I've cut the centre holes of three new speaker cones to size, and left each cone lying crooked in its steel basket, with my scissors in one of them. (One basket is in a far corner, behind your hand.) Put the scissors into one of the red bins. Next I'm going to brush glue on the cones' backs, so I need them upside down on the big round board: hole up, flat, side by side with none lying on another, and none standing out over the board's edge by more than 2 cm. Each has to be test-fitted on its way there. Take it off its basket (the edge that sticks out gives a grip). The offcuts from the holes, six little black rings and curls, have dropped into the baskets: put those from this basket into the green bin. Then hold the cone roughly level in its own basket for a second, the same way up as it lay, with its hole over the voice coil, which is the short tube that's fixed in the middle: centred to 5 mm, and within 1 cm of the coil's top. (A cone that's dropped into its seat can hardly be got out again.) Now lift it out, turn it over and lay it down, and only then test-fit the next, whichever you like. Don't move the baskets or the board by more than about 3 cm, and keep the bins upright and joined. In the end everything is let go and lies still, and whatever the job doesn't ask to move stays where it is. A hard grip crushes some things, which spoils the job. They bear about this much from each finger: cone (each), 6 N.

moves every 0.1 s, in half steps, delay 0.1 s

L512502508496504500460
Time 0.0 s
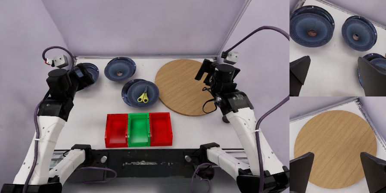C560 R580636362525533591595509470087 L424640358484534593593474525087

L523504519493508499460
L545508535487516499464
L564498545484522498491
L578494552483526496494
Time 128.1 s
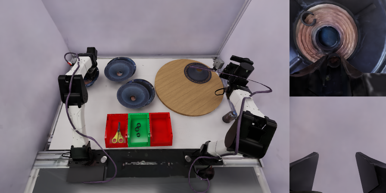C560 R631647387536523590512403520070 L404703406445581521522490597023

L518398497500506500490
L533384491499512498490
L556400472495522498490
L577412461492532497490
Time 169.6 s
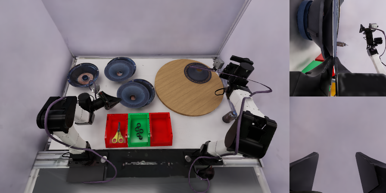C560 R631647387536523590512403520070 L465687356578516560513401509002

L499456503
L489448515496494500500
L477444529494486500500
L460448545492476501500
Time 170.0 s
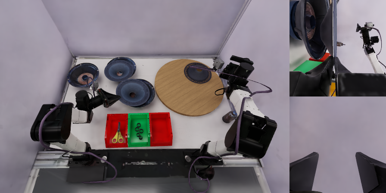C560 R631647387536523590512403520070 L465678357578514561513401506002

L444456558491466499500
L448476552489470500500
L440484553488466498500
L436482555491464499500
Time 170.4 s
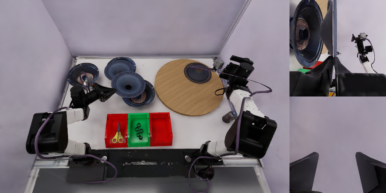C560 R631647387536523590512403520070 L458672364568516572512401510002

L435476553496464500500
L426472557500460500500
L420474557500458500500
L424480551499462498500
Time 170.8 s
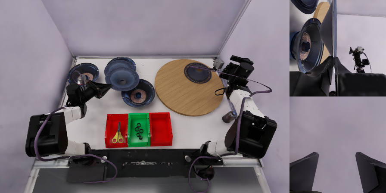C560 R631647387536523590512403520070 L448669371554517582511401513002

L418486552500460500500
L412494550502458499500
L419498545502462499500
L411506546504460498500
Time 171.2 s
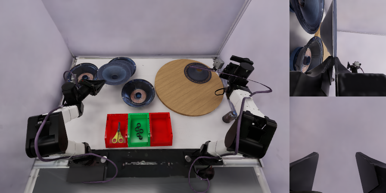C560 R631647387536523590512403520070 L439668376541517590508401515002

L405508548504458498500
L414506543506462500500
L407504541509460501500
L403500538511460500500
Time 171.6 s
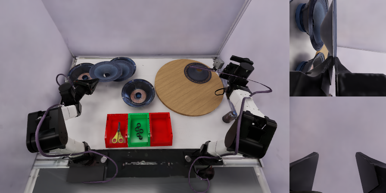C560 R631647387536523590512403520070 L428672380525518595505402517002

L420498531509468501500
L414500527509466501500
L413498526512464502500
L406502524512462502500
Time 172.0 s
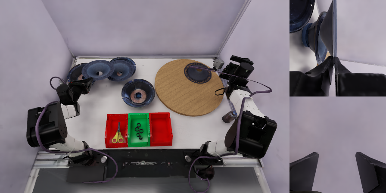C560 R631647387536523590512403520070 L417674384509516598502401516002

L402508524511460500500
L407508517511464500500
L417506515512468502500
L437500511512476502500
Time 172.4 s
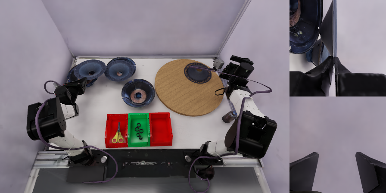C560 R631647387536523590512403520070 L407678385495515599499401515002

L447500509510480502500
L456502508510482502500
L455506506507482501500
L463506505507486501500
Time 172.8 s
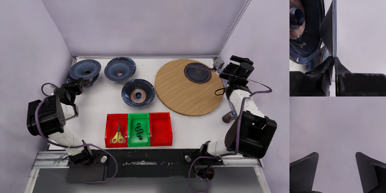C560 R631647387536523590512403520070 L402679386488513598499401513002

L467506503507488501500
L471506503507490501500
L472510501505490502500
L476510499504492500500
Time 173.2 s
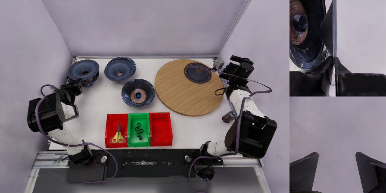C560 R631647387536523590512403520070 L400681386485512598499401512002

L478510500504492500500
L480514500503492501500
L482514499503494501500
L484510498503494501500
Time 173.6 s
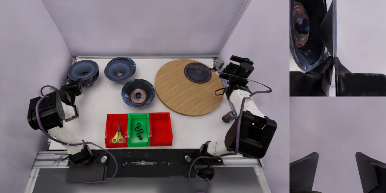C560 R631647387536523590512403520070 L399682386484511598499401511002

L486504497
L486504497
L486504497
L486506497
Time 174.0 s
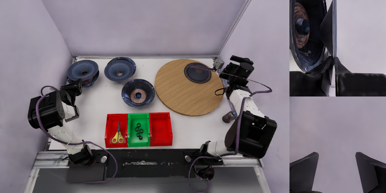C560 R631647387536523590512403520070 L398682387484510598499400510002

L488508496
L490506498
L497504499
hold
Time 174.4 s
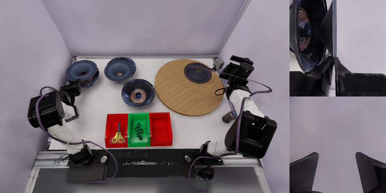C560 R631647387536523590512403520070 L397683386482509598499400509002

hold
hold
L502504499
L502504499
L502504499
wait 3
L502506499
L502512499
L500518500
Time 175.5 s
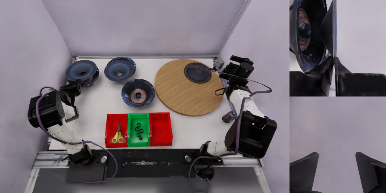C560 R631647387536523590512403520070 L397683386481510598499400510002

L499520498499500503500
L499516498
L497512499
L498508501
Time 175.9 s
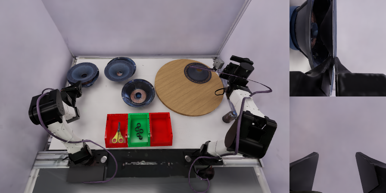C560 R631647387536523590512403520070 L397688386481512598498401511002

L498508501
L498504501
L498502501
L498502501
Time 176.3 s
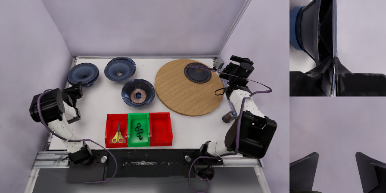C560 R631647387536523590512403520070 L397690386481512598498401511002

L498502501
hold
L498500501
hold
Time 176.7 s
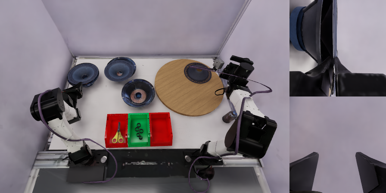C560 R631647387536523590512403520070 L397690386481511598498401510002

hold
hold
hold
hold
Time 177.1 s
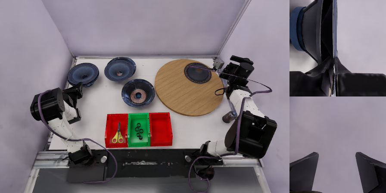C560 R631647387536523590512403520070 L397691386481510598498401510002

hold
hold
hold
hold
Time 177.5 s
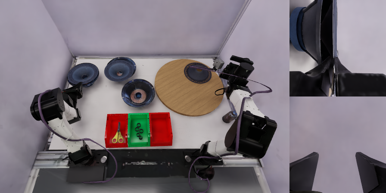C560 R631647387536523590512403520070 L397690386481510598500401510002

hold
hold
hold
hold
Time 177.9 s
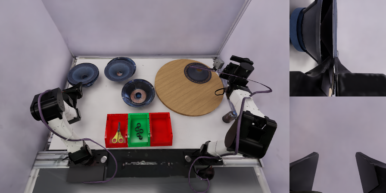C560 R631647387536523590512403520070 L396690386481510598500401510002

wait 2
L500490500
L498482501
L499468503
L499452503
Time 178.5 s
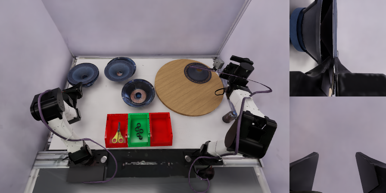C560 R631647387536523590512403520070 L396690386481510598500401511002

L499430503
L499416503
L516422513497504508500
L534432525494508516500
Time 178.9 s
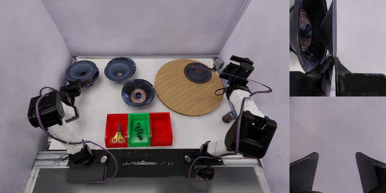C560 R631647387536523590512403520070 L396678386481508598502400508002

L557448539489514524500
L578458546485518532500
L565474536487516525500
L565474531488514529500
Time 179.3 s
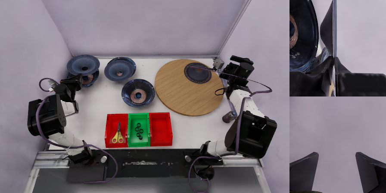C560 R631647387536523590512403520070 L405673392488509599514402511002

L564472529490514532500
L564466528492514532500
L579452528495518535500
L579448523496518536500
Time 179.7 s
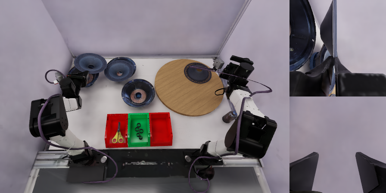C560 R631647387536523590512403520070 L414671396494513599529405514002

L570454518497516534500
L578454515498518536500
L579452512497518538500
L571456509497516534500
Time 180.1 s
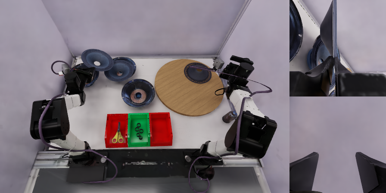C560 R631647387536523590512403520070 L426667399503515599547412512002

L579448508500518537500
L581448503501518539500
L570456501501514534500
L577452498503518538500
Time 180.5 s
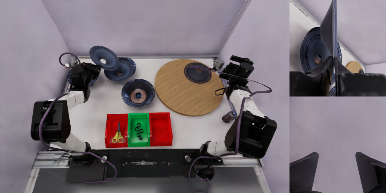C560 R631647387536523590512403520070 L437663400509516598560420507002

L579450497502518540500
L564454497503514533500
L574450495505518537500
L576454490504518542500
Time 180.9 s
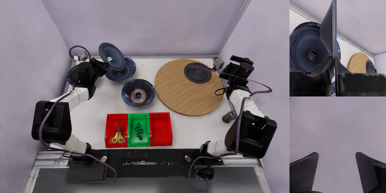C560 R631647387536523590512403520070 L447660401516517597572431500002

L560458492506514534500
L570456490507516538500
L570460490508518540500
L583460491509520546500
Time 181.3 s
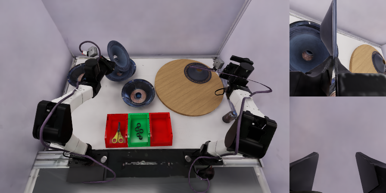C560 R631647387536523590512403520070 L456658401521519596583445493002

L596458490510524550500
L594474491511524552500
L586490494510522554500
L584508499508520555500
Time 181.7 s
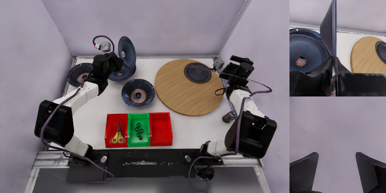C560 R631647387536523590512403520070 L471651400530516594591466477002

L585516501508518555500
L587514500511518556500
L585512501512520556500
L582512500514520555500
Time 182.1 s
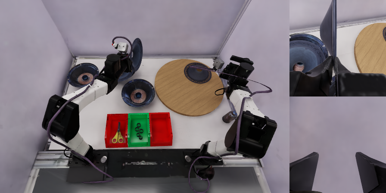C560 R631647387536523590512403520070 L484655400535521591594492466002

L581512501516518554500
L579514497516518554500
L580516495518518553500
L579514491518518553500
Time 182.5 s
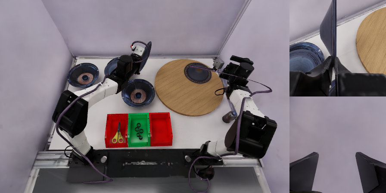C560 R631647387536523590512403520070 L497659400540523589588517456002

L576514490520518552500
L574512491521518554500
L572512490522516553500
L567512489522516552500
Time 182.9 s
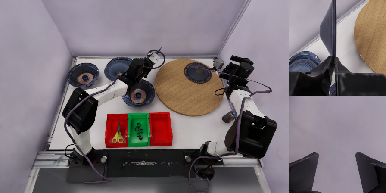C560 R631647387536523590512403520070 L508664399543525587576543451002

L564514486522516552500
L560510488523514549500
L557508487524514546500
L555506486523514545500
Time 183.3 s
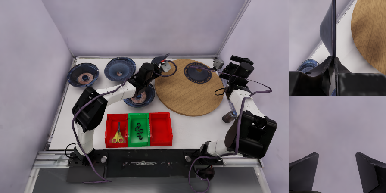C560 R631647387536523590512403520070 L516669398544528585558564449002

L553504487522514543500
L551500487523512540500
L549496488524512537500
L547498487523510534500
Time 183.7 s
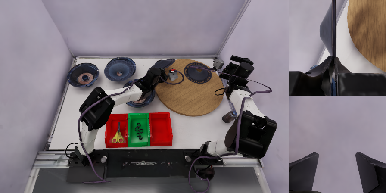C560 R631647387536523590512403520070 L522674396544530585539579452002

L546498485523510534500
L544496486521510530500
L544496486521510530500
L544494486521510528500
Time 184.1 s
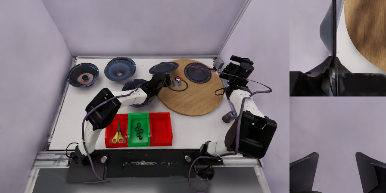C560 R631647387536523590512403520070 L527678394544531584521588457002

L543494484520510526500
L541496483517510525500
L541496483516508524500
L539496484516508522500
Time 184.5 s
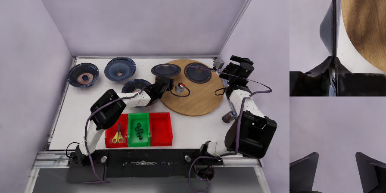C560 R631647387536523590512403520070 L531681392544532584505592462002

L539496484517508519500
L536500483514508518500
L534502483513506516500
L531510485511504511500
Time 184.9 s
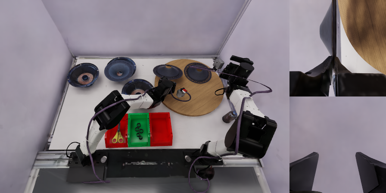C560 R631647387536523590512403520070 L535684391544532584493594467002

L526516489509502505500
L522520491507502501500
L518520492
L516510491
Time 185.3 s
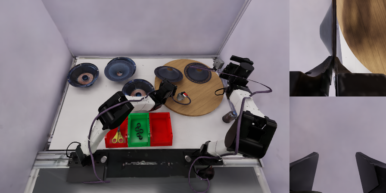C560 R631647387536523590512403520070 L536690391543531584489595470002

L513508490
L512508488
L512512488
L510520487
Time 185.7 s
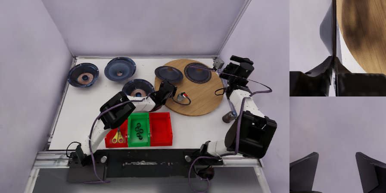C560 R631647387536523590512403520070 L537690391544529585490595472002

L509524485
L509520485
L507516486
L506518484
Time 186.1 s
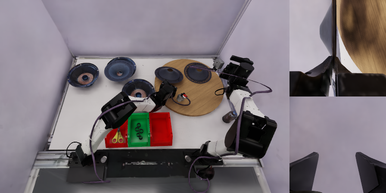C560 R631647387536523590512403520070 L537692391544529585490596472002

L506516484
L506516484
L506516482
L506514482
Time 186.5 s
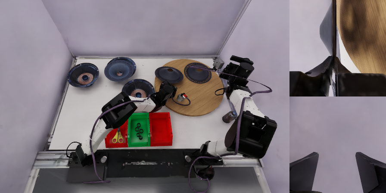C560 R631647387536523590512403520070 L537692392544528585491596473002

L506514482
L506514482
L505512485
L504508490
L500506496
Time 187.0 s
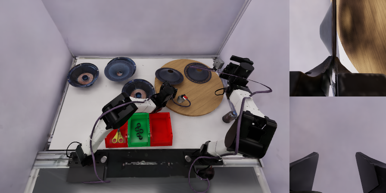C560 R631647387536523590512403520070 L538694389544529585490596472002

L498504501
L496502502
hold
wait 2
L498500501499500498540
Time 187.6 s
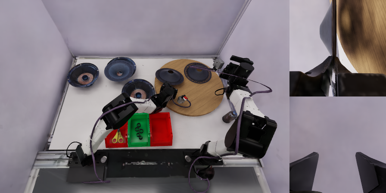C560 R631647387536523590512403520070 L538694389544529585490595472002

L498500501499500498540
L498502501500500500540
L501498502500500500531
L501496502500500500527
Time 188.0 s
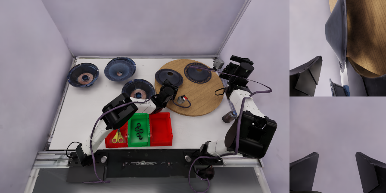C560 R631647387536523590512403520070 L538694389544530585490595472055

L501498502500500500515
L501496502
hold
L503496501
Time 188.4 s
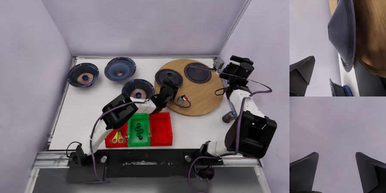C560 R631647387536523590512403520070 L538694389544530585490595472070

hold
L503502501
L503506501
L503512501
L503518501
L503518501
L503514501
L496502486
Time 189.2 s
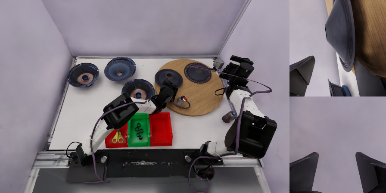C560 R631647387536523590512403520070 L538698389543532584488595470070

L488492472
L474480448
L468458429
L474452433
